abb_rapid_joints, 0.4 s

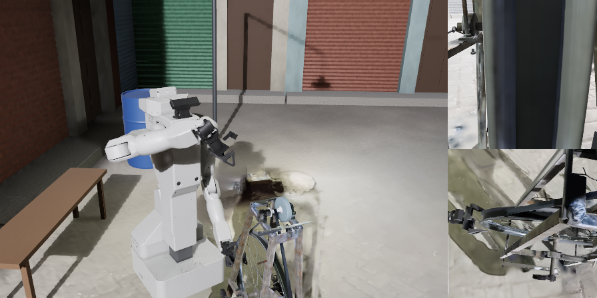R joints -104 -41 82 84 -40 -51 77, 636 -48 1163, 4 56 -83, 100 -7 0, 89. L joints -10 5 -14 -60 3 -47 -1, 489 135 429, 97 -20 11, -20 -98 -1, 83. Torso joints -483. Base. Head 0 41. Camera 2044 -983 1840, -79 51 -34, 54 84 0
T_ROB_R: MoveAbsJ [-103.6,-40.7,81.6,84.2,-40.0,-50.8,76.7], vmax, fine, tool0;
T_ROB_R: g_MoveTo 89.5;
T_ROB_L: MoveAbsJ [-9.9,5.5,-14.0,-59.5,3.5,-47.4,-1.0], vmax, fine, tool0;
T_ROB_L: g_MoveTo 83.1;
Set_torso [-482.7];
Set_base [0.0,0.0,0.0];
Set_head [0.0,41.0];

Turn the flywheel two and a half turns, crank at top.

T_ROB_R: g_MoveTo 90.0;
T_ROB_L: MoveAbsJ [-9.4,5.4,-14.3,-59.5,3.0,-47.9,-0.3], vmax, fine, tool0;
T_ROB_L: g_MoveTo 33.2;
